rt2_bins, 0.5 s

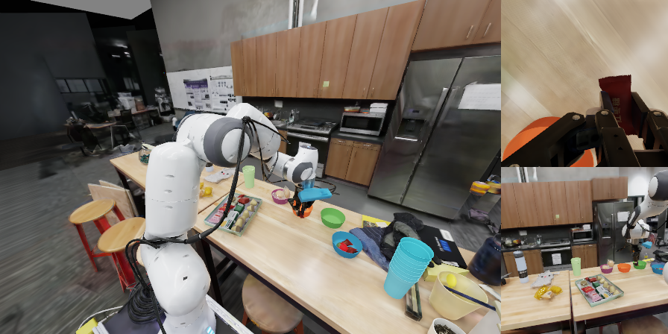R 549 -172 110, -3 1 -100, -67 74 3, 22. Camera -127 -335 701, 75 49 -44, 52 -85 -5

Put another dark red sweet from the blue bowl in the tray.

0 127 184 128 128 129 106 254
